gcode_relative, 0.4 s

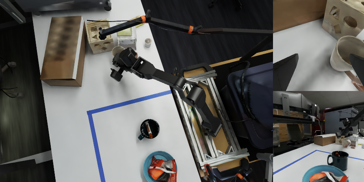R 399 -480 135, 49 -59 -64, -72 -69 8, 85. Camera 403 -43 1078, -7 -25 -96, -96 27 0

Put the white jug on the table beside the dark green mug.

G91 G1 X-14.9 Y-23.1 Z-7.6 A-2.1 B1.9 C0.2 S85.2
